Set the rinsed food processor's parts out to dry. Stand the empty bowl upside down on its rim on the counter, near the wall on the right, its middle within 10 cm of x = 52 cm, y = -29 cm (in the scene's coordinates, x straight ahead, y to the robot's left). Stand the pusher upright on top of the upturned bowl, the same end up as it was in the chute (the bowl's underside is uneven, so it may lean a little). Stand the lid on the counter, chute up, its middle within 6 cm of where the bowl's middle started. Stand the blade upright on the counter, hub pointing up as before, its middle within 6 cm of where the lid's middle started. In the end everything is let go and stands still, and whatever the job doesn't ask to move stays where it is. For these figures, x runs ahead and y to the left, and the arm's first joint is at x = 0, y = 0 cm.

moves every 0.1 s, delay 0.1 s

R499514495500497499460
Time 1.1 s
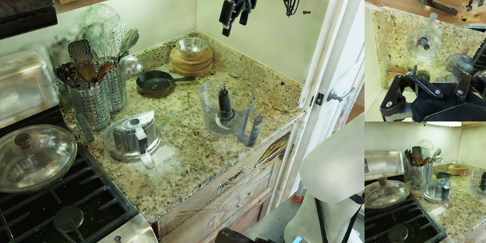C541 R533601466491599508437501422088e591534351

R498528490501493497460
R497536487501491496460
R496542486503489496469
R496544485504488496479
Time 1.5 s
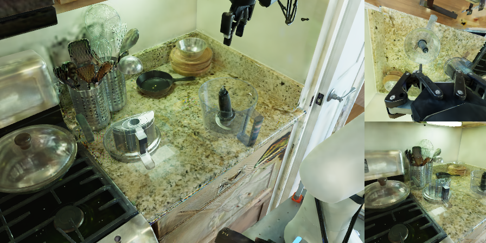C541 R532610463494600506441501419056e591534351

R497542484504487496488
R497543483504487496500
R497542482504487497500
R498540483504487497500
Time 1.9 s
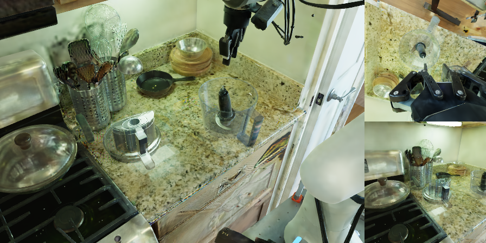C541 R531624459498600507451505413044e591534351

R498540482504487497500
R498539483504487497500
R497537484504487497500
R498527488503490498500
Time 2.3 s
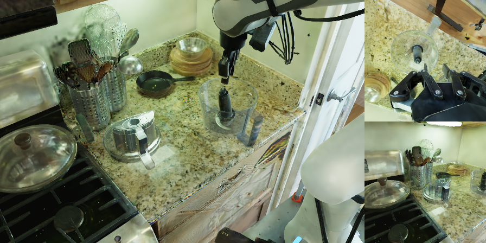C541 R530637454501600508461508408044e591534351

R498523491503491499500
R497519494503492499500
R497518495503493499500
R497517496503494499500
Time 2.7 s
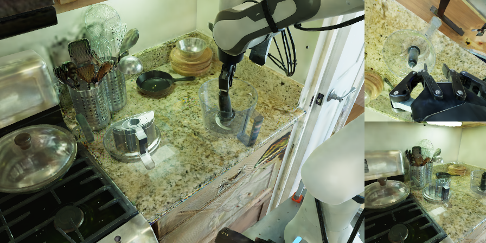C541 R530643451502600509467509406044e590534352

R497514497502494499500
R497512498502495499500
R497510498502495499500
R497510499502495500500
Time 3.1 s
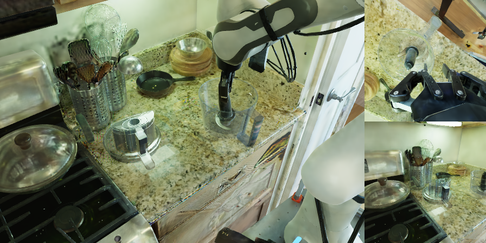C541 R530647449503599510470510405044e590534352

R497510498502495500500
R497508499502496500500
R497505500502496500500
R497503501502497500500
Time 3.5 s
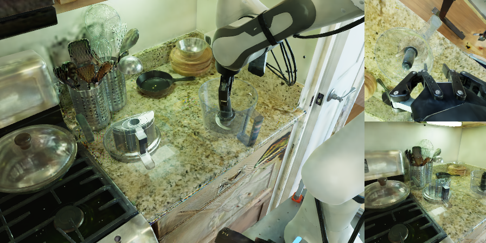C541 R530650448504599510472510404044e589533353

R497501502502497500500
R497500502502497501500
R498500502502498501500
hold
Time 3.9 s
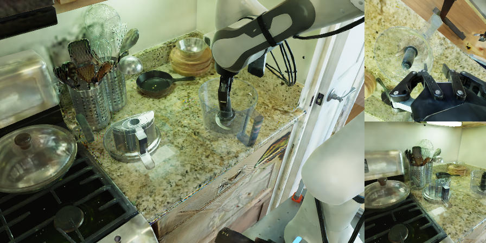C541 R529650449504599511474511404044e589533353

hold
hold
hold
hold
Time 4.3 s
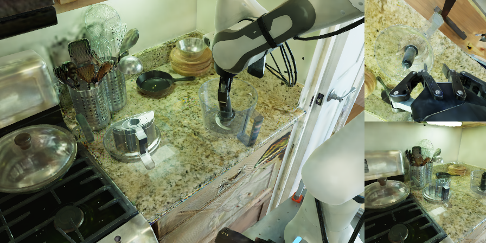C541 R529650449503599512475512404044e589533353

hold
R500514500
R500529500
R500530500
R501539502
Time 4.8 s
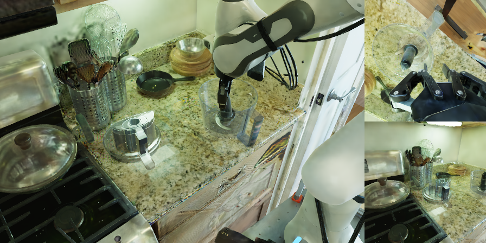C541 R529655448502599512475513404044e587533355

R501541505
R501533506
R502530506
R502526507
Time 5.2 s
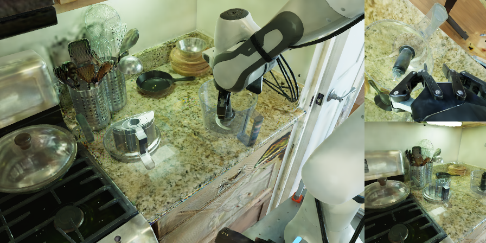C541 R529664448502599512476512404044e583533360

R502519507
R502513506
R502508505500502499460
R502504504500502499460
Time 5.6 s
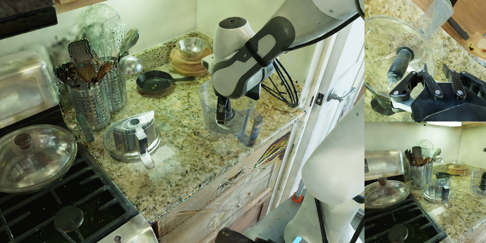C541 R529669449502599512477512403041e580533364

R502502504500502499460
R502501504500503500468
R502501504500503500478
R502502503500503499488
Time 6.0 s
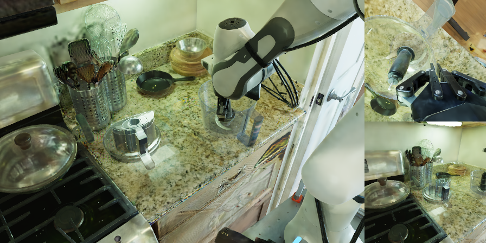C541 R529669449502599512476512404005e580533364

R501502502500502499494
R501502502500501499494
R501502502500501499494
R501502502
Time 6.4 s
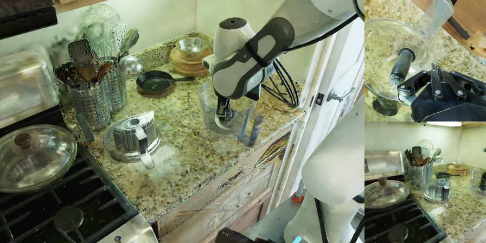C541 R529669449502599512475512404005e580533365

R501502502
R501502502
R501502502
R501501502
R501501502
R501499502
R501498502
R501492502
R501486502
R501476502
R501467502
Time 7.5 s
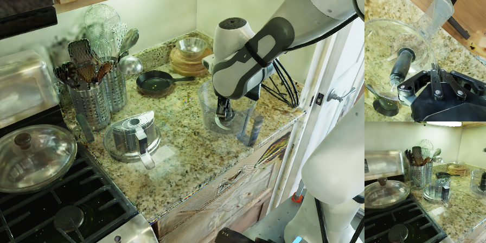C541 R529669449503599512474512404005e580533364

R500467502
R499468502
R497471502
R496473502502498502494
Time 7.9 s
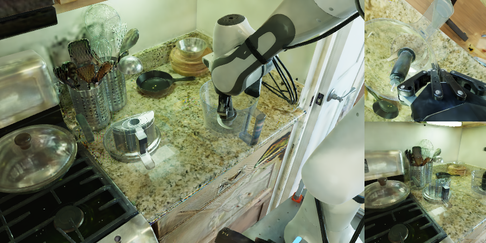C541 R530667449505599510474511404005e581533364

R496474503502498502494
R496474502502498502494
R496476502502498502494
R496480502502498502494
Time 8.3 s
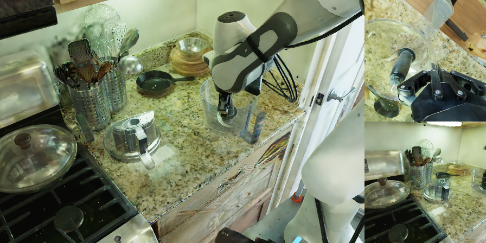C541 R530664450505599511474512404005e582533362

R497487501
R498495500
hold
R500505500
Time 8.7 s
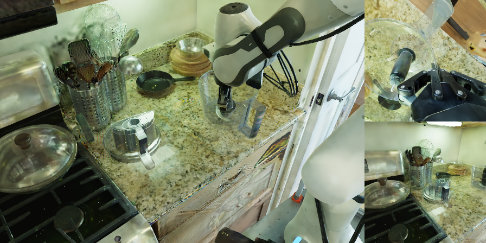C541 R529659450503599513475513404005e585533359

R501506500
R501506500
R500505501
R499504501
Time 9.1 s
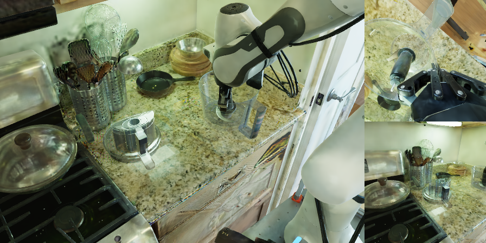C541 R530660450503599512475512404005e585533359

R498502502
R498501502
R498500503
R498499503
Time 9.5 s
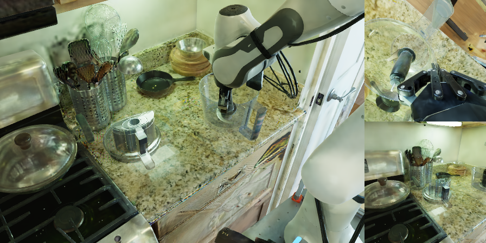C541 R530661449504599511475512404005e584533359

R498499503
R498499502
hold
hold
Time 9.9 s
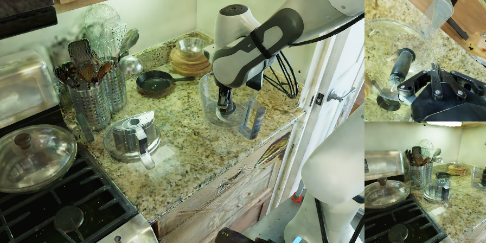C541 R529661450503599512475512404005e584533359

R512500509500497500494
R524500518500493500494
R525500519500493500494
R531500523500492500494
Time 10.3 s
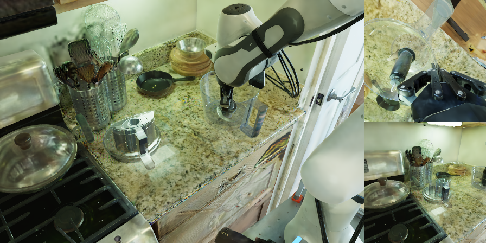C541 R533661453503599512480513403005e585533360

R534500525500491500494
R537500528500489500494
R528500523500491500494
R528500524500491500494
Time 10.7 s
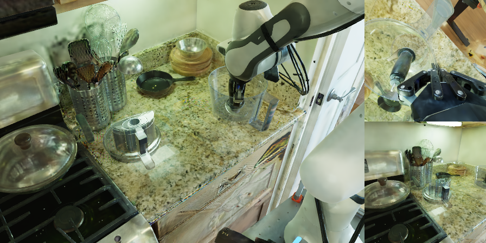C541 R544661459501599512488512401005e586533361

R529500525500490500494
R533500529500488500494
R528499525500491500494
R530499526500491500494
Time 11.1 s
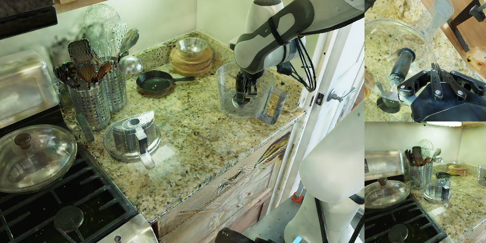C541 R553661466501599512498512401005e586533364

R531500527500490500494
R532500528500489501494
R526500524501491500494
R521505521501493500494
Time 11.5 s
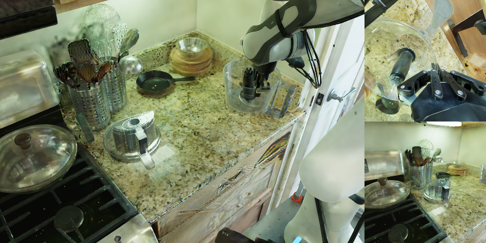C541 R562661472499599511508512401005e586534367

R516509518501494500494
R513512516500494500494
R511512514500495500494
R506511511501497500494
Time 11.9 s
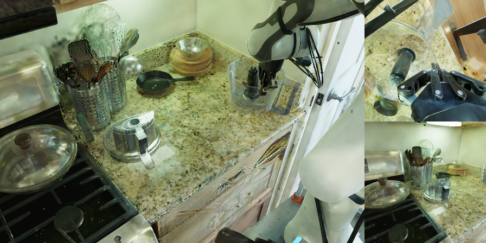C541 R567664475499599511513511402005e584534371

R502510508
R499509505
R498509503
R497507502
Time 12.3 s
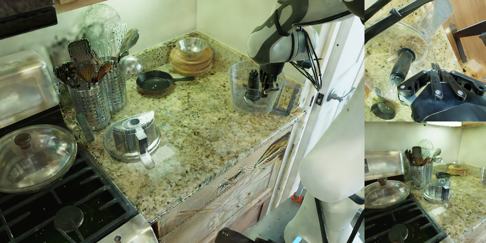C541 R568667477499599511514511402005e582535374

R497507502
R496507502
R496505501501499501525
R496503500501499501525
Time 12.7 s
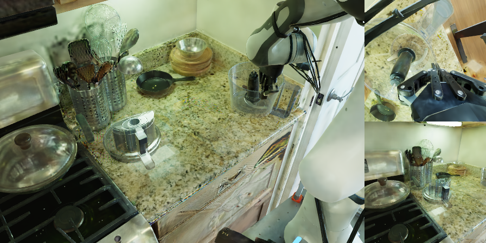C541 R568668477499599512514512402006e581535376

R497503499500499501524
R498506494498500501515
R499509490497500501506
R499511487497500500500
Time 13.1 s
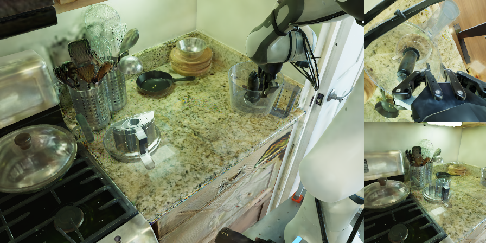C541 R567666480498599515515515402031e581535376

R500511487497500500500
R501510489
R501507492
R501504496
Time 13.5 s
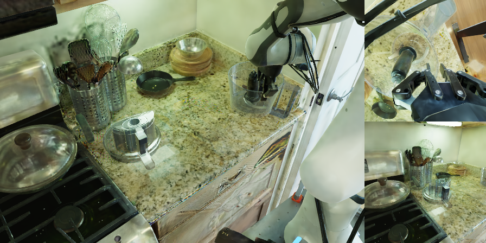C541 R567669477498599513515513402031e581535376

hold
hold
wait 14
R501479499
R501458496
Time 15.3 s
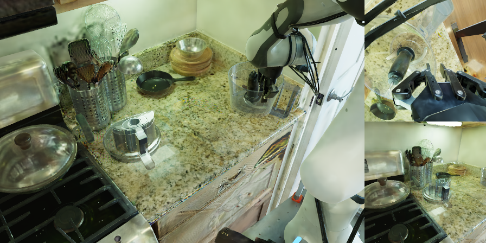C541 R567669477498599513515513402031e582535374

R498438491
R496424485499500500500
R485433479498499500540
R476448475498498499540
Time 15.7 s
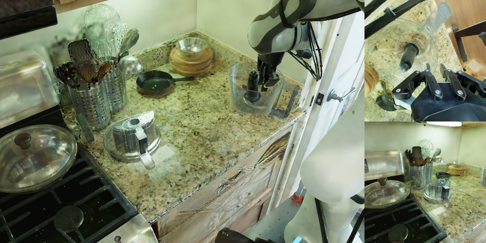C541 R564652477497599513517513402034e587534367

R472465474498498498540
R467481475497497497540
R463491476497497496536
R461497477497496496527
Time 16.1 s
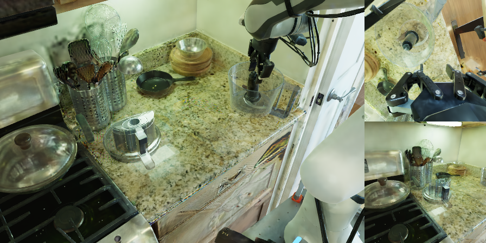C541 R553644472495599512522513403070e591533360

R460498478497496496518
R460499479496496496509
R461500480496497496500
R459500481496497497500
